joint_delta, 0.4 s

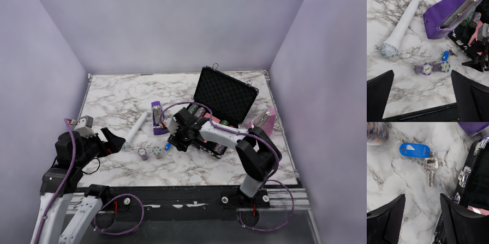R joints 43 98 62 -26 -15 -22, 252 -24 52, 15 50 -85, 93 -35 -5, 51. L joints -8 29 43 -43 10 -26, 197 237 216, 82 -28 -50, -3 -89 45, 84. Camera -124 -47 905, 50 1 -86, -2 -100 -2

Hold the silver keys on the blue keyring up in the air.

R497490503521506498499
